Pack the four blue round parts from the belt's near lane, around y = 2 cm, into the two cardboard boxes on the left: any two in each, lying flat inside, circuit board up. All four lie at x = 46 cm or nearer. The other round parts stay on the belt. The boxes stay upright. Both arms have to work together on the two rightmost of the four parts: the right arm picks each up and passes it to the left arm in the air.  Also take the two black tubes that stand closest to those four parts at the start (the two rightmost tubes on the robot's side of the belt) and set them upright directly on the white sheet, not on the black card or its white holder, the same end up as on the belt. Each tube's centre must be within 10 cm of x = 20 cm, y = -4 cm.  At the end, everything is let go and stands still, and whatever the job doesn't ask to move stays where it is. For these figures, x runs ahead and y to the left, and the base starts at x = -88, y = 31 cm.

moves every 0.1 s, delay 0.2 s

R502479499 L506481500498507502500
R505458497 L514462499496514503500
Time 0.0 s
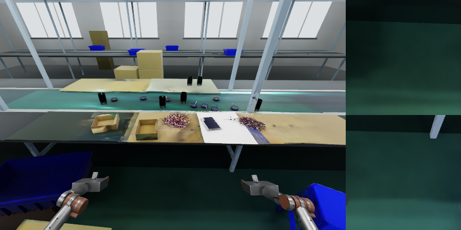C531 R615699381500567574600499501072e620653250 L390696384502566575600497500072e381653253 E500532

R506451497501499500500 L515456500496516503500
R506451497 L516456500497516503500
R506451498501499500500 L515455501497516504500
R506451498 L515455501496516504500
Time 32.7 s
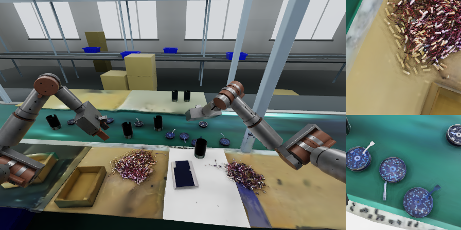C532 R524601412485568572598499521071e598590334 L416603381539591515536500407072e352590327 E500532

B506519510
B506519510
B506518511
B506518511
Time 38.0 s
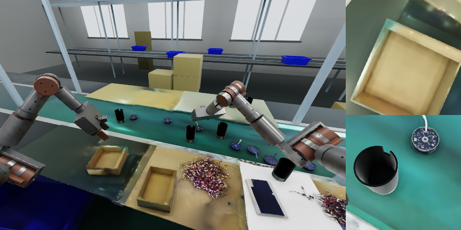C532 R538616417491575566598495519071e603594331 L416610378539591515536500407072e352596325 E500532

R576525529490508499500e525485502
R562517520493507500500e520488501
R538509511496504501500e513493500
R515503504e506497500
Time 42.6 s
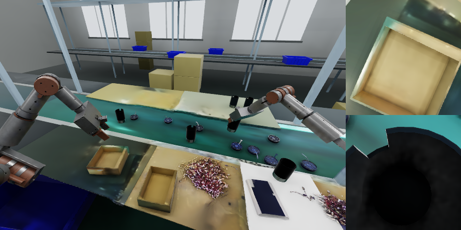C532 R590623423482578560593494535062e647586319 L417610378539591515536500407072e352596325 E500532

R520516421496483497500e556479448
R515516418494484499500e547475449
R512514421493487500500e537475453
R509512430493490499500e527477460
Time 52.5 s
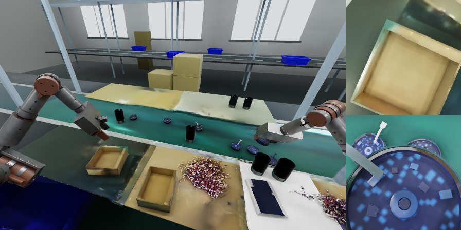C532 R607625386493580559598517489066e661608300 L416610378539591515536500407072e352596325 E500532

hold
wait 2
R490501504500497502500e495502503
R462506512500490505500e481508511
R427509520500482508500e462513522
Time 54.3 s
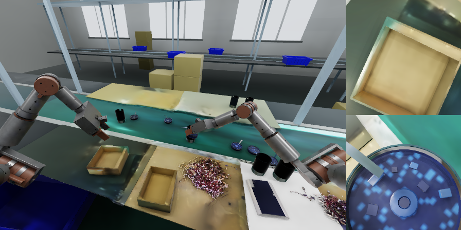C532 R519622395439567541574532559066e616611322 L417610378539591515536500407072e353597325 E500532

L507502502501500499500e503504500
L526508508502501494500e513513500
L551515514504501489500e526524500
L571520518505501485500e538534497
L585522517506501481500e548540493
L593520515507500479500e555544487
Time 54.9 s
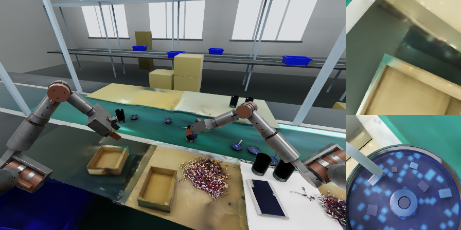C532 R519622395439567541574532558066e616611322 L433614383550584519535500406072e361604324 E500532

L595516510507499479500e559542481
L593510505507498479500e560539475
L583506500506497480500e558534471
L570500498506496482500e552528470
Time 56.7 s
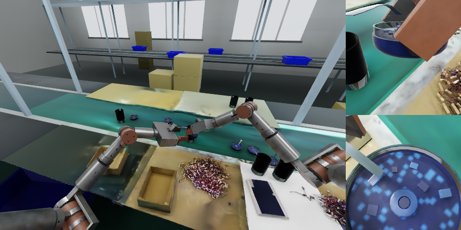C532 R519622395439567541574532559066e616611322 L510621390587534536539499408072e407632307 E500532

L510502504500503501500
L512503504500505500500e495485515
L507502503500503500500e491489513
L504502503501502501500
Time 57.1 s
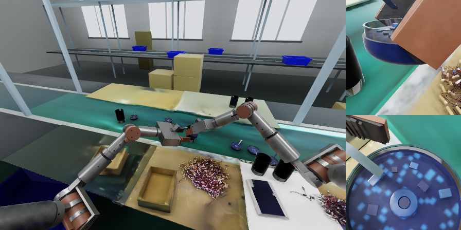C532 R519622395439567541574532559066e616611322 L514623391589535530532500405072e406627312 E500532

L508503502501504500500
L510502503500503500500
L509502504500502500500
L508502503e499491508
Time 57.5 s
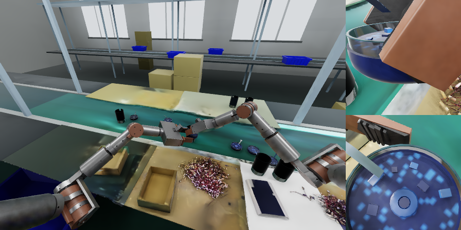C532 R519622395439567541574532559066e616611322 L517625393590535526528501404072e405623316 E500532

L507502502e497492507
L504501501500500500495
L500500500500500500495
L500500499500500500495
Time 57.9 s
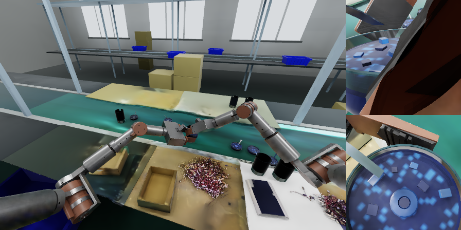C532 R519622395439567541574532558066e616611322 L521626394591534525526501403071e406619318 E500532

L500500500500500500495
L500500500500500500495
L500499500500500500495
L500499500500500500495
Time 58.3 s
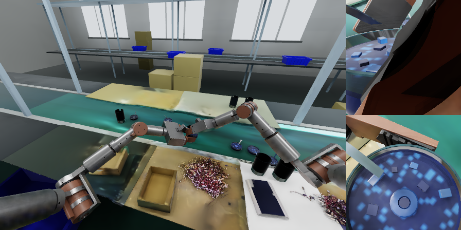C532 R519622395439567541574532558066e616611322 L521626394591534525526501403067e406619318 E500532

R500499500500500500514 L500500500500500500507
R500500500500500500506
hold
hold
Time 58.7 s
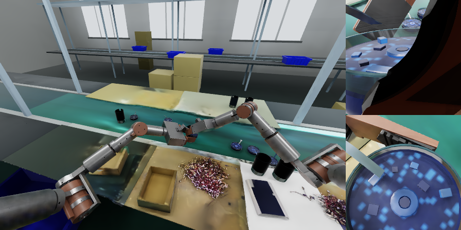C532 R519622395439567541574532559070e616610323 L521626394591534525526501403067e406619318 E500532

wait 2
R503497499499500498500
R506494497497500497500
R507491496497501497500
R507492496498501497500
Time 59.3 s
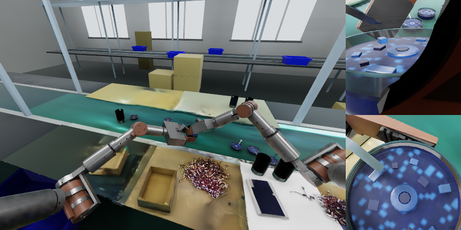C532 R520622395440569540575532558071e616609323 L521626394591534525526501403067e405619319 E500532

R508491497 Le494496505
R509490496 Le493495505
R506495497
R506495498
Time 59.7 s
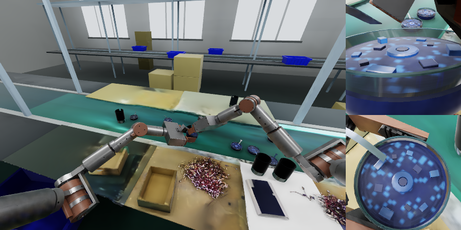C532 R523619393442572538577531556071e617606325 L521626393591534524526501403067e404619319 E500532

R509493497
R510493497
R508494497
R505496499 Le494495504
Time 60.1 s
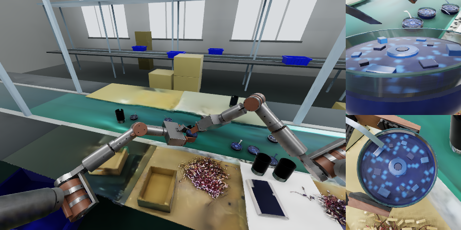C532 R526616391442572538576531557071e620605324 L521626394591534525526501403067e404618320 E500532

R513483497 L493490498e487496505
R522469495 L485480496
R514479499 L491487499
R503495501 L498498500
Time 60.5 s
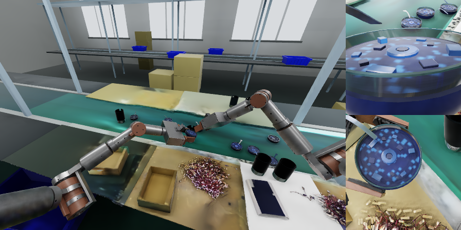C532 R531611390442572538576531557071e623603325 L519624393590535524526500403067e401618321 E500532

hold
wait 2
L493502501500500501500e494498502
L471508503499502505500e479497504
L443515503499503510500e460495506
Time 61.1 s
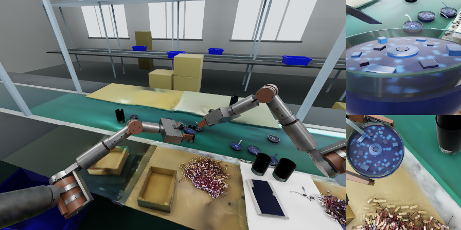C532 R534607390442572539577531557071e626601325 L517621393590535525526501403067e397617321 E500532

L419517501499504514500e443491505
L402516494498506517500e432485503
L390512486499507519500e425479498
L385506476499509520500e423474493
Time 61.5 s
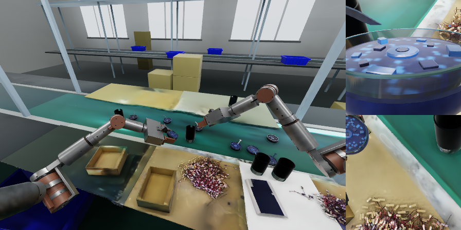C532 R534607390442572539576531557071e625601325 L489628392584551518519502402067e379614323 E500532

L388501468498510520500e428469488
L398496464497509519500e437468485
L413493465497508517500e448470484
L435492470498507513500e462475485
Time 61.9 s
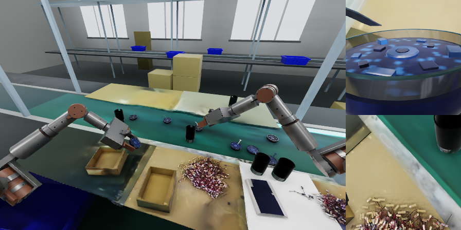C532 R534607390442572539576531557071e625601325 L440631379567574504503502400067e349604320 E500532

L461494482499504507500e477485490
L486497494e491494496
hold
hold
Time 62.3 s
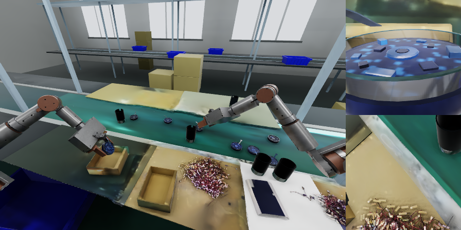C532 R534607390442572539576531557071e625601325 L416628369554584497495500400067e334595315 E500532

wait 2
L500506500500500500509
L500512500
L500514499
L500514499
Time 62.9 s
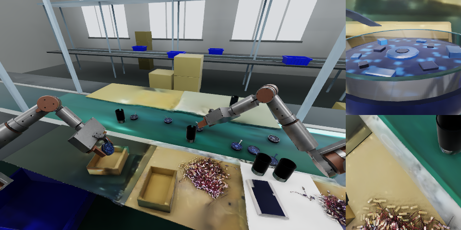C532 R534607390442572539576531557071e625601325 L416629369554584497495500400067e334595314 E500532

L500508500
L500508500
L500512500
L500514499
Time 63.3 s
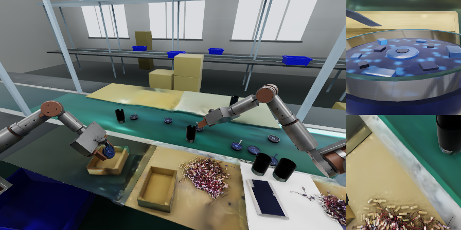C532 R534607390442572539576531557071e625601325 L416634369554584497494500400067e333598313 E500532

L500513499
L500514499
L500514500
L500508500
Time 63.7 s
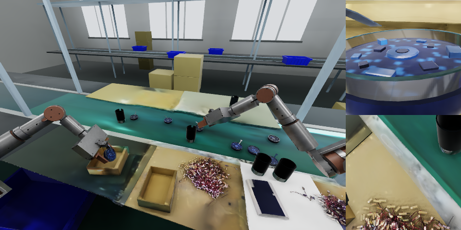C532 R534607390442572539576531557071e625601325 L416639369554584497494500400067e333600312 E500532

L500507499
L500512500500500499500
L500514500
L501514499
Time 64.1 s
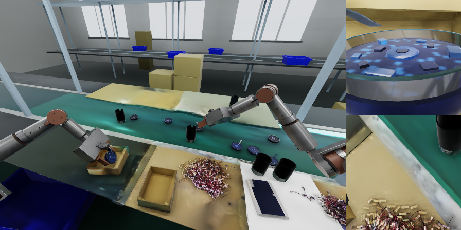C532 R534607390442572539576531557071e625601325 L416644369554584497494500400067e334602311 E500532

L505509499500500496500
L508505499499500493500
L509505499499500493500
L510504499500500492500
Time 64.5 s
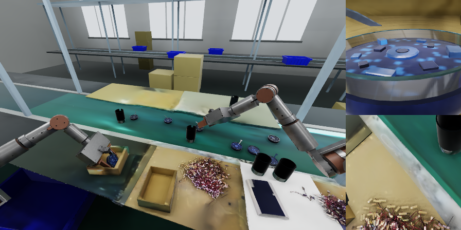C532 R534607390442572539576531557071e625601325 L418649369558581497494500400067e334606309 E500532

L507506499500499496500
L504509499
L500509500500500505500
L496509500500500511500
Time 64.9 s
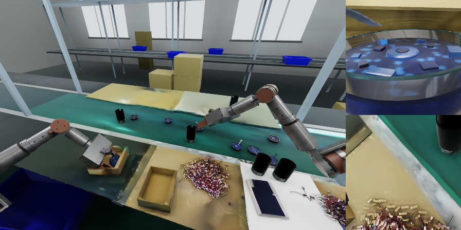C532 R534607390442572539576531557071e625601325 L421651369564576497495501400067e334609307 E500532

L497506500500501507514
L500501500500501501505
hold
hold
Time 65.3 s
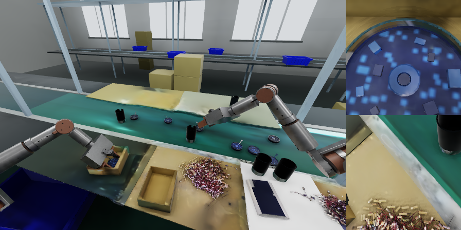C532 R534607390442572539576531557071e625601325 L421653369557582497495500400070e336608309 E500532

hold
hold
L500488500499501501500
L500476500498502501500
L500465501500500500500
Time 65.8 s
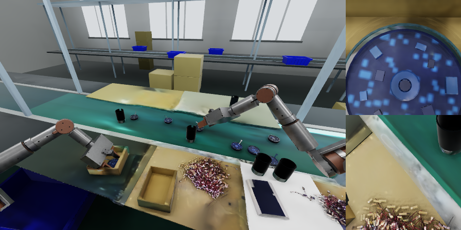C532 R534607390442572539576531557071e625601325 L420653369557582496494500400071e336608309 E500532

L499458502502498499500
L493458504502499502500
L488460507501500506500
L487460509501500507500
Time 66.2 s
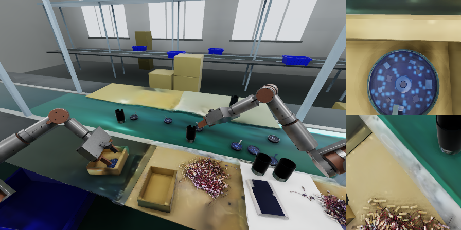C532 R534607390442572539576531557071e625601325 L420639369556583496494499400071e336601313 E500532

L486460509501500508500
L486459509502500508500
L486459509502500507500
L492477506501500504500
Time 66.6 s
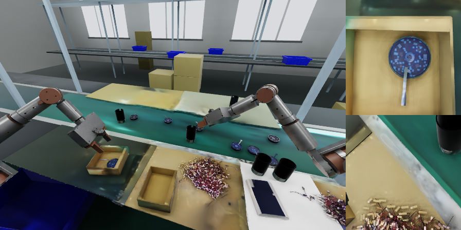C532 R534607390442572539576531557071e625601325 L414621372546589497494500400071e337589319 E500532

L500493502
hold
hold
hold
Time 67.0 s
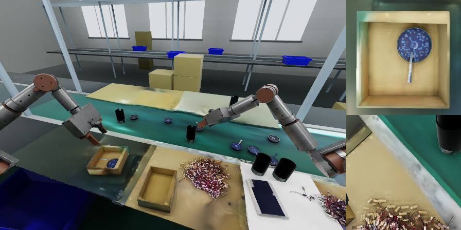C532 R534607390442572539576531557071e626601325 L411613374542591498495501400071e338582322 E500532

R512509503498504499500e505502497
R546531510493514495500e521508489
R588556513489526490500e539514479
R622570509487535487500e552516468
R642571498487540484500e558512461
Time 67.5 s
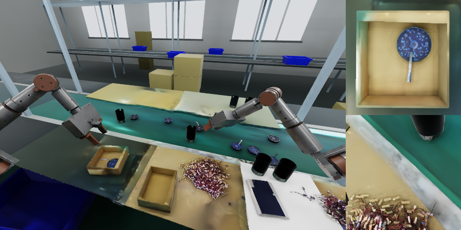C532 R548616392453578542586530541071e632603321 L411613374541591498495501400071e338582322 E500532

R645560485490541483500e557505459
R634543477493536483500e550498461
R606526475496528485500e538494469
R564512483499517490500e523495481
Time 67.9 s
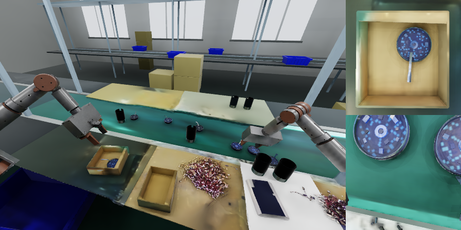C532 R607643390499591542597511480071e654607307 L411613374541591498494500400071e338582322 E500532

R523504493499505496500e508497493
R504500498
hold
hold
